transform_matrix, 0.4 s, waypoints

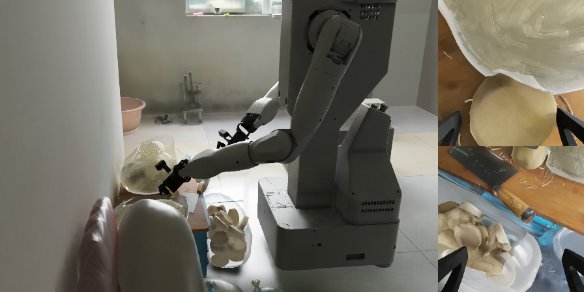R 363 -194 122, 65 35 -67, 49 -87 1, 89. L 611 -80 43, 39 -63 -67, -61 -72 32, 89. Camera 552 1806 921, -8 -94 -34, -100 9 0
right matrix: 0.586 0.485 0.649 0.363 0.333 -0.874 0.352 -0.194 0.738 0.010 -0.674 0.122; gripper: 0.089
left matrix: 0.689 -0.612 0.389 0.611 -0.286 -0.722 -0.630 -0.080 0.666 0.323 -0.673 0.043; gripper: 0.089

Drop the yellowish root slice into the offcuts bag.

right matrix: 0.585 0.486 0.649 0.363 0.333 -0.874 0.353 -0.194 0.739 0.009 -0.673 0.121; gripper: 0.090
left matrix: 0.675 -0.630 0.384 0.616 -0.305 -0.712 -0.633 -0.088 0.672 0.310 -0.672 0.041; gripper: 0.049
